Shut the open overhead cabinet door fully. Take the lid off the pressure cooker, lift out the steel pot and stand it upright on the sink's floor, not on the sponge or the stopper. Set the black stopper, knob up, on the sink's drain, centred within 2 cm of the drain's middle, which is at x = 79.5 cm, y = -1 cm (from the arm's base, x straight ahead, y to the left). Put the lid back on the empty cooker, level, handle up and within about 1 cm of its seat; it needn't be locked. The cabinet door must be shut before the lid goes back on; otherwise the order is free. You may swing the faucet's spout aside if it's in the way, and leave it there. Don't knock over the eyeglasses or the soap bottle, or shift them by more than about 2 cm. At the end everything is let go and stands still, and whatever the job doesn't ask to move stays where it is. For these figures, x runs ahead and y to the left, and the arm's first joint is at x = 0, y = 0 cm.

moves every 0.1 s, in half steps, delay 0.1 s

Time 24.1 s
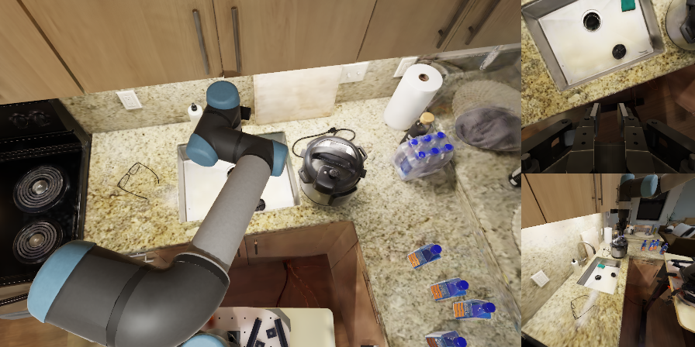C563 R472724376499600500597500477022

R541620538
R562692550
R579758551
R564720537
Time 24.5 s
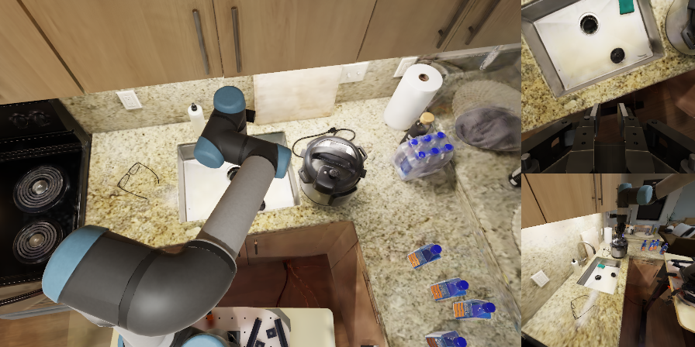C563 R478739382500600501597500477022

R565748523
R562760504
R547710496
R544716483
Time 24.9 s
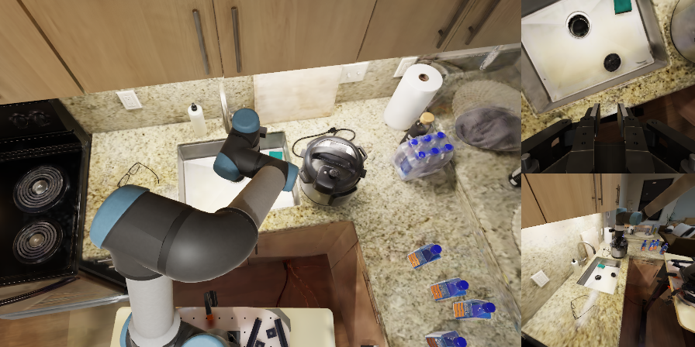C563 R486768385500600501597500477022

R536696474
R526666472
R516620476
R507578481
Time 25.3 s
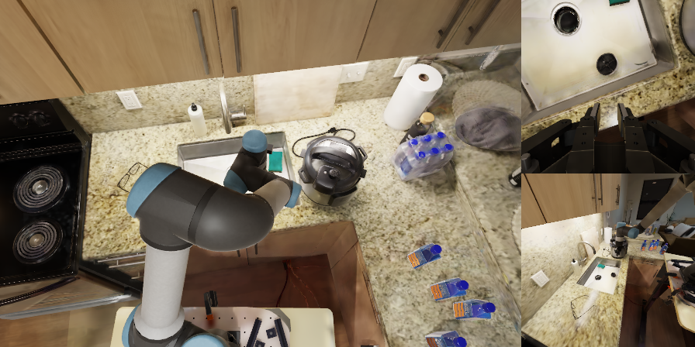C563 R491789384500600501597500477022

R501544486
R499526490
R498514491
R498506494
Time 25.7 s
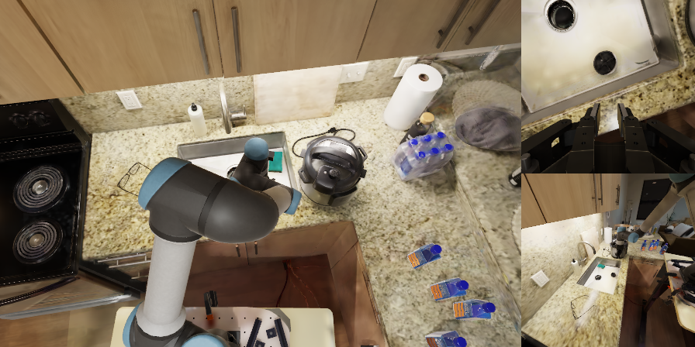C563 R491794382500600500597500477022

hold
R500496500
R500494503
R500494503
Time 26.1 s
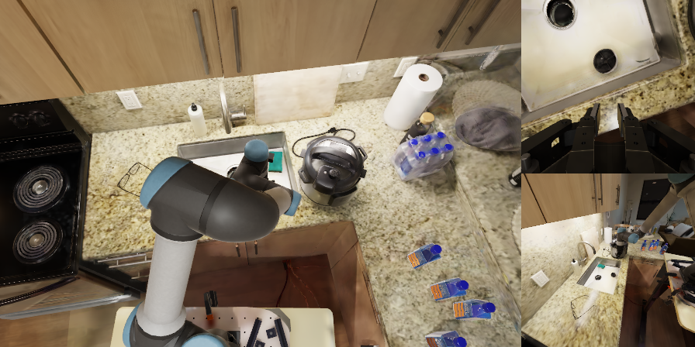C563 R491795381499600500597500477022

R500494503
R501492504
R501494504
R501494504
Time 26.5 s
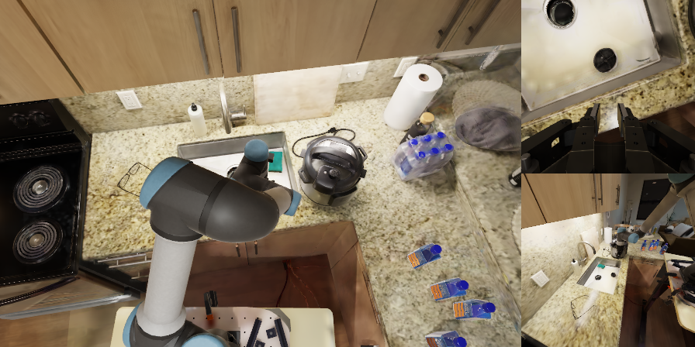C563 R491795381499600500597501477022

R501496504
hold
hold
hold
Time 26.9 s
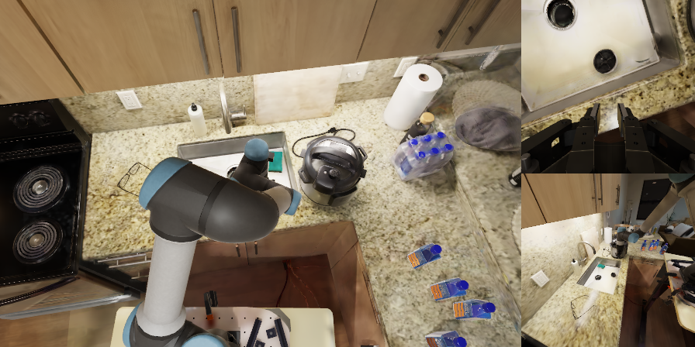C563 R491794382500600500597500477022

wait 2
R500514506499500498500
R500550524498504494500
R498604549495508491500
R492668570494512487500
R483728584493516482500
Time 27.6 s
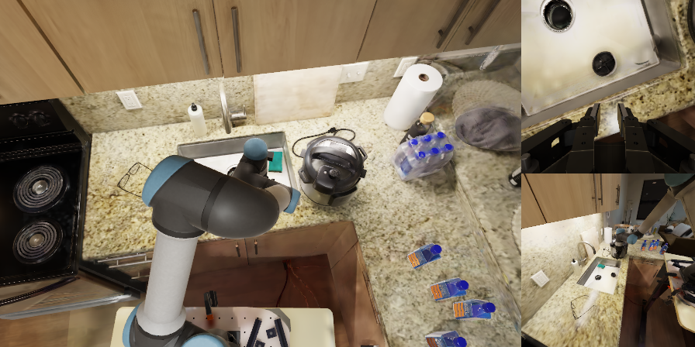C563 R491801386502600499597498475022

R483696565494514487500
R472728559494516484500
R463750546494516484500
R468702530495514486500
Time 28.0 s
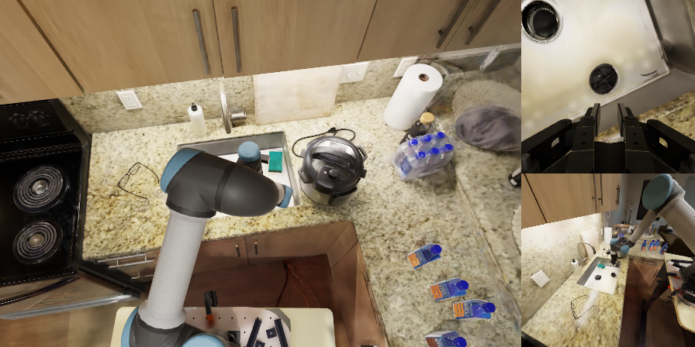C563 R489827395509600496595491469022

R463714519495514486500
R463700506497512487500
R465672499498510489500
R473624494498506491500
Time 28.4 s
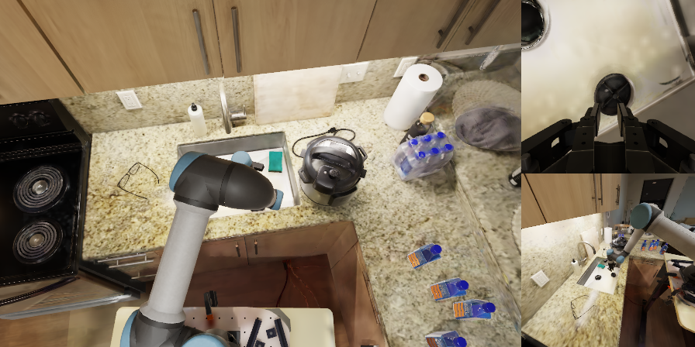C563 R485851398514599494592484464022

R483580493499504496500
R489544494
R495524494
R498514494
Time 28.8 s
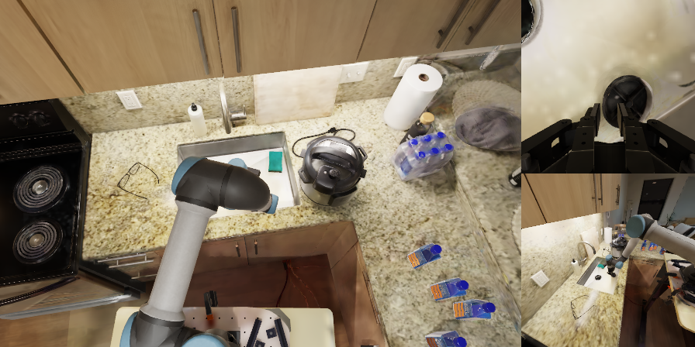C563 R483860397516598494591483463022

R498510494
R499508496
R499504496
R499502498
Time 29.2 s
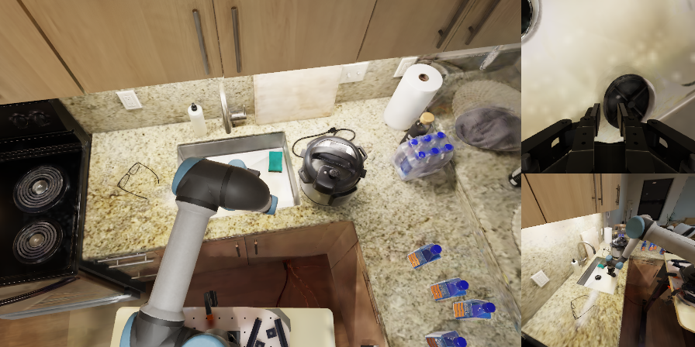C563 R482861397516598493591483463022

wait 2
R500504500
R498508501
R498512501
R498514501
R497516503
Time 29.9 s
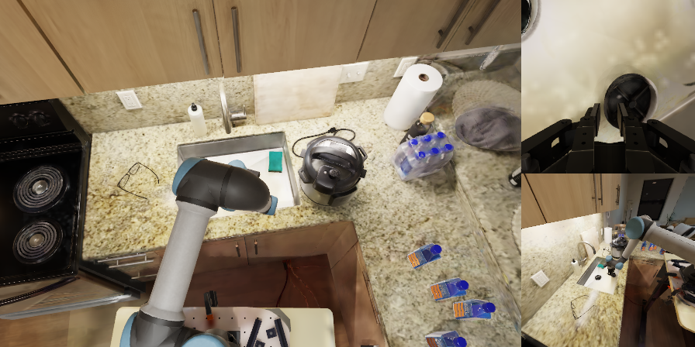C563 R482863397516598493591483463022

R497514503
R497514503
R498512501
R500510503
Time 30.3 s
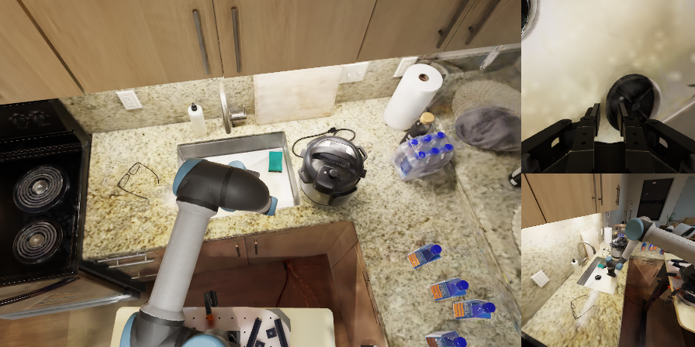C563 R482864397516598493591483463022

R500510503
R500508503
R500506503
R498506501
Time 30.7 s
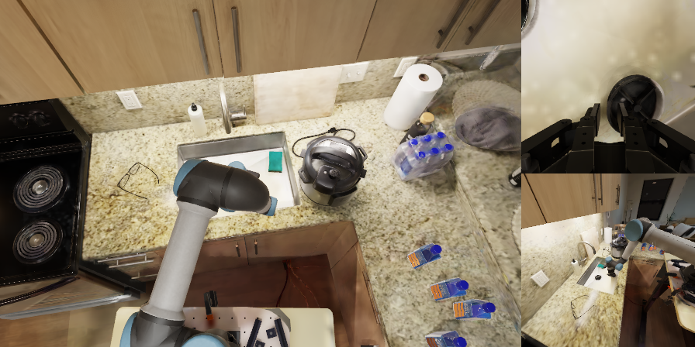C563 R482866397516598493591483463022

R498506501
R500508500
R500508500
R501508502
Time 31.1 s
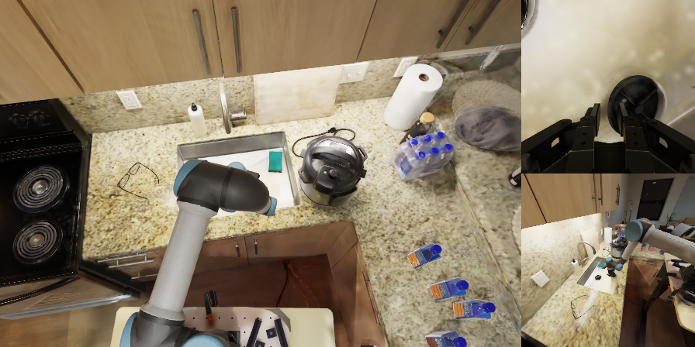C563 R482867397516598493591483463022

R501506502
R501506502
R500506500
R500504500
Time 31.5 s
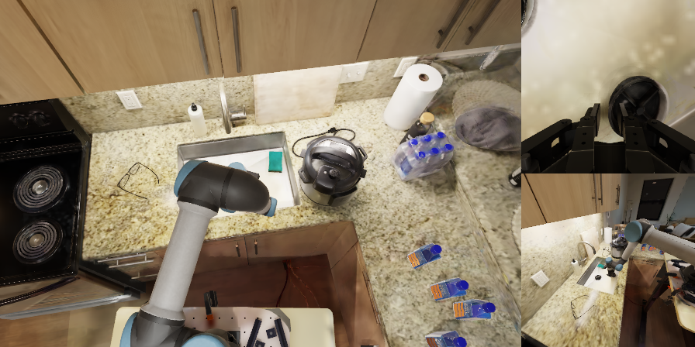C563 R482868397516598493591483463022

hold
hold
hold
hold
R501500502500500500478
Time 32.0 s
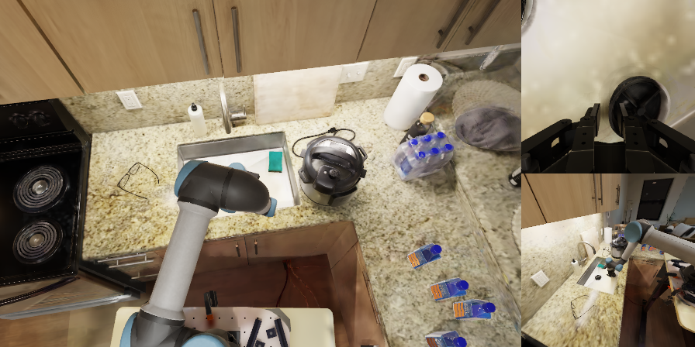C563 R482868397516598493591483463022

R501500502500500500478
R501500502500500500478
hold
R500500500500500500491
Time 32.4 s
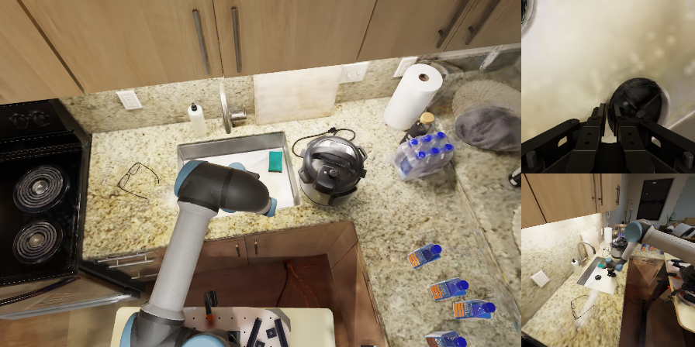C563 R482868397516598493591483463008

R499500498499500498492
R499500498499500498492
R499500498499500498492
hold
hold
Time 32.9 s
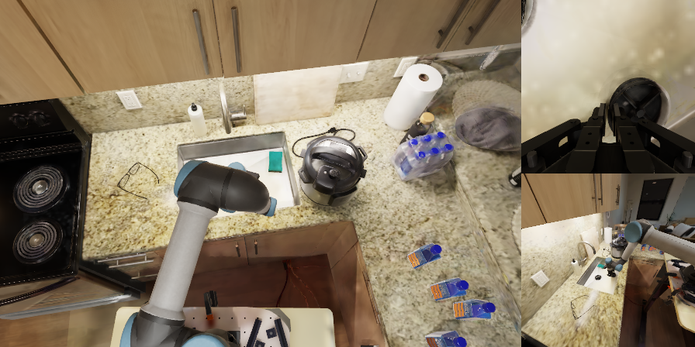C563 R482868397517598493591482463008

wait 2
R500488500
R500476500
R500464500
R501454502
R501462502
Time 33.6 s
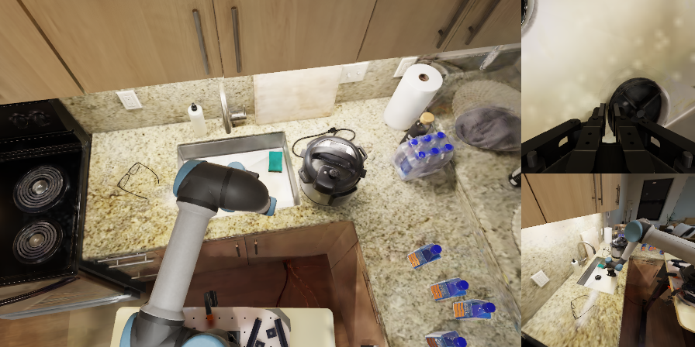C563 R482866397517598493591482463008

R501472502
R501482502
R501488502
R501490502
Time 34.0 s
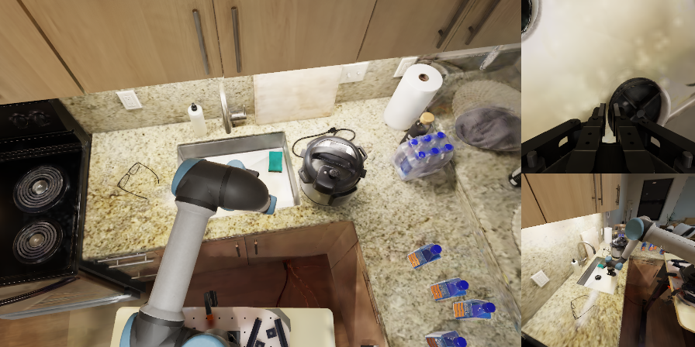C563 R482863397517598493591482463008

R500492500
R500496500
hold
hold
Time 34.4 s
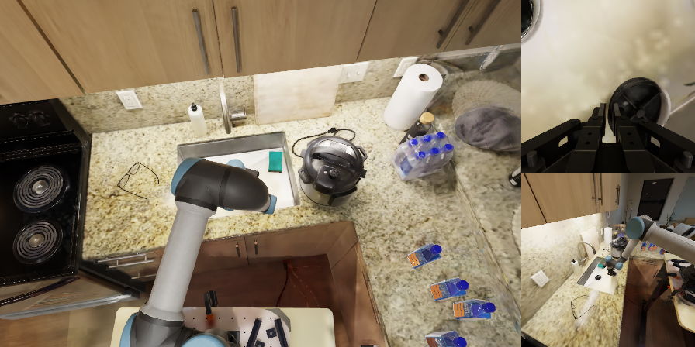C563 R482862397517598493591482463008

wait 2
R495504512501496502492
R480508547501486502492
R456512592501468502492
R424516638500450500492
R392516674500436500492
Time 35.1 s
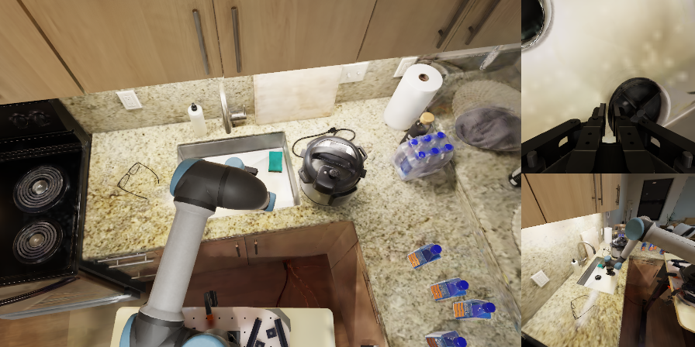C563 R479862404517598495594482470008

R365512689500426500492
R353506684500424500492
R356502660500430500492
R380500621500446500492
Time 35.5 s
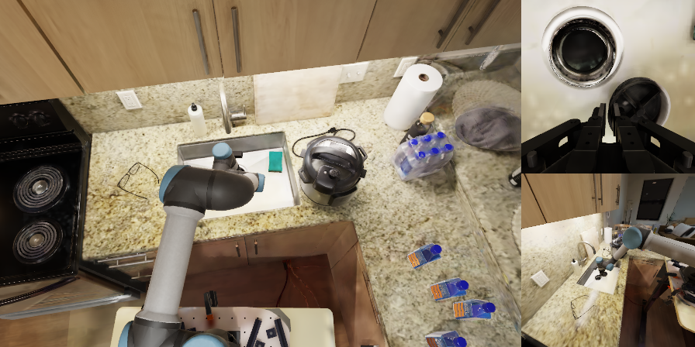C563 R464863427518598500598482499008

R415500579500464500492
R447502543499478498492
R470504521497488500492
R485506508
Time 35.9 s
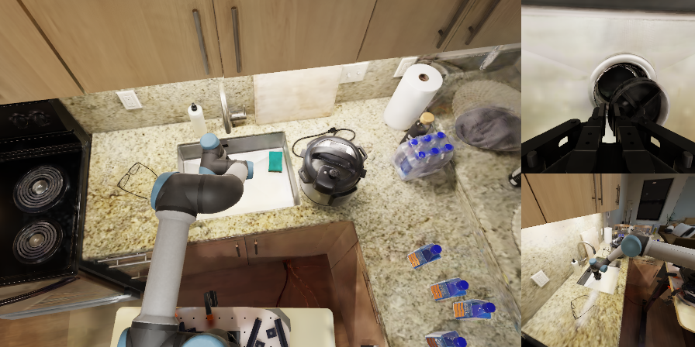C563 R454862436518598503597482514008

R491506502
R496506498
R496506498
R499504498
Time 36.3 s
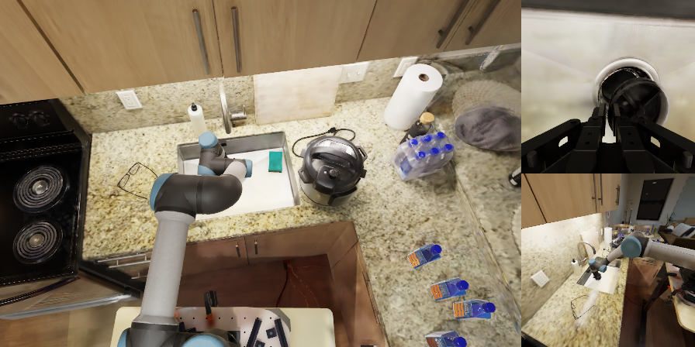C563 R453863437518598502597482515008

hold
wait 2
R500508500
R500514500
R500520500
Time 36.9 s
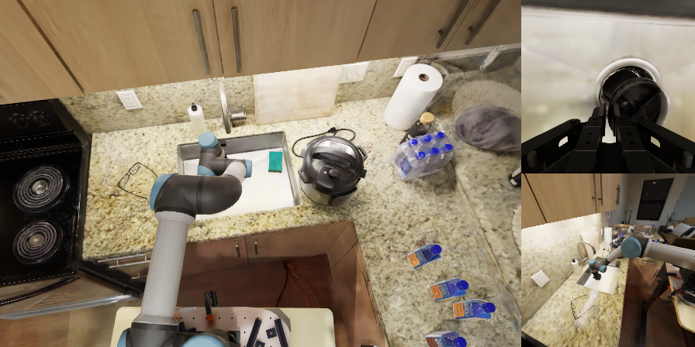C563 R453864436518598502597482515008

R501524502
R501524502
R501522502
R501516502
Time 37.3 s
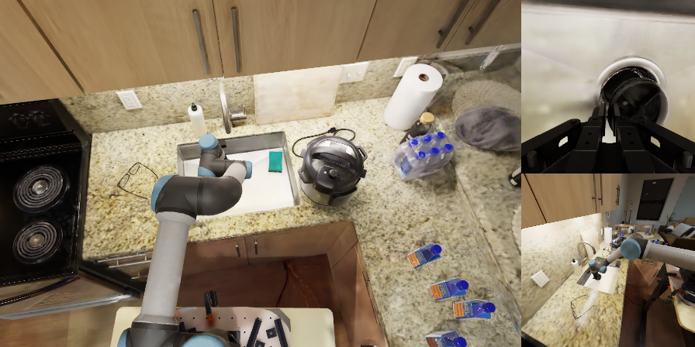C563 R453867436518598502597482515008

R501510502
R501504502
R501502502503502500514
R501500502503502500508
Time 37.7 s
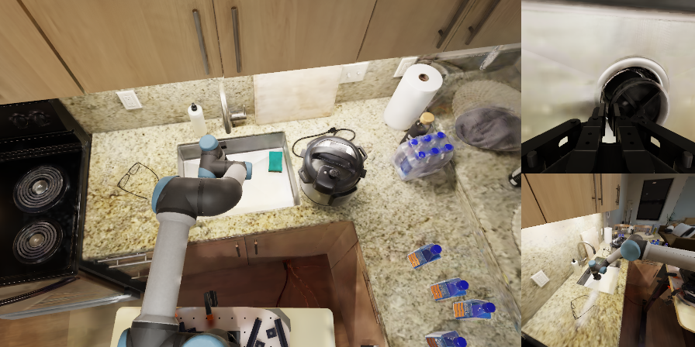C563 R453868436518598502597482515008

R501500502503502500508
R500500500500500500508
hold
hold
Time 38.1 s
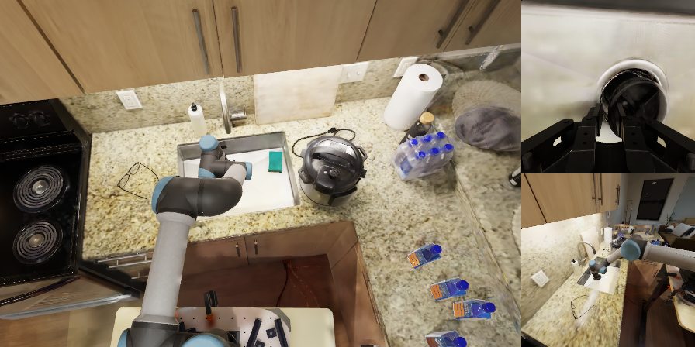C563 R453868437518598503597482515016

hold
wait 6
R501488502
R501476502
R501464502
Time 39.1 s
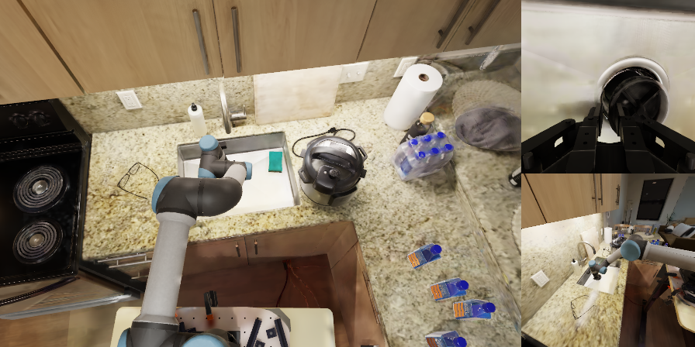C563 R453868436518598502597482515016

R501460502
R500466503
R500474503
R500482503
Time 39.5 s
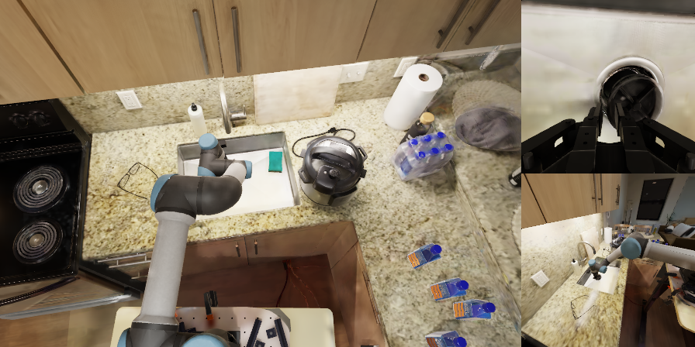C563 R453864436518598502597482515016

R501488502
R501492502
R501492502
R501494502
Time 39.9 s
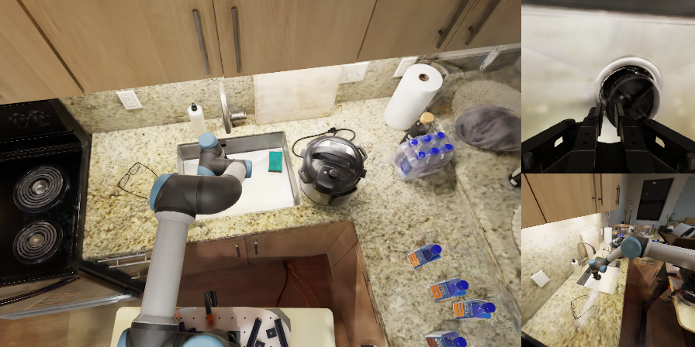C563 R453863436518598502597482515016

R500496503
R501498502
hold
hold
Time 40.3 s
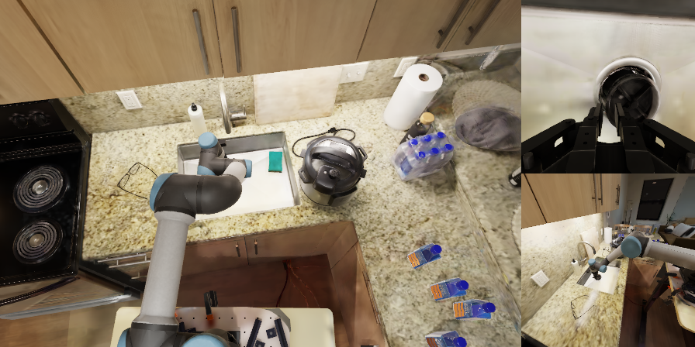C563 R453863436518598502597482515016

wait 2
R500498494
R497492476
R493480450
R489466417
R485452386
R481440357
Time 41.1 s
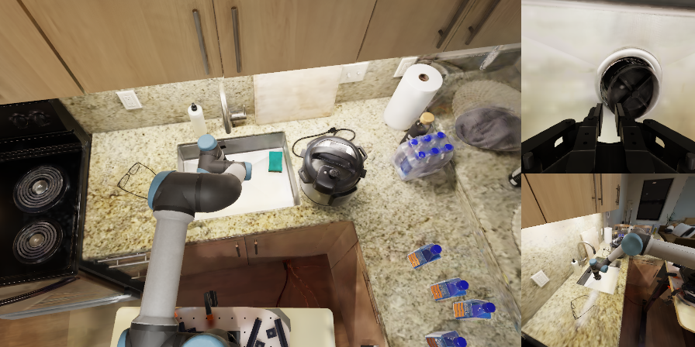C563 R452860430518598502597482515016

R478432338
R479430333
R479434346
R483446377
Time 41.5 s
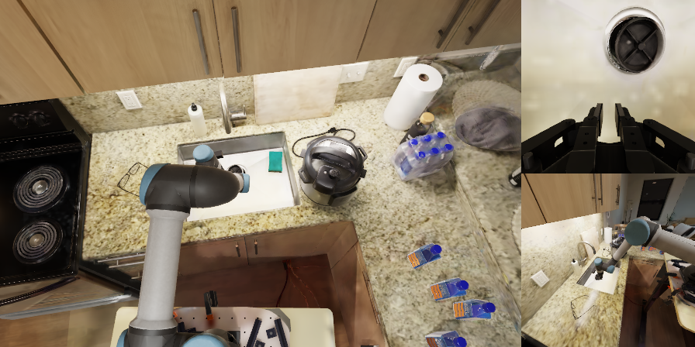C563 R450852411518598502597482515016

R489464417
R491478450
R493488474
R495494488
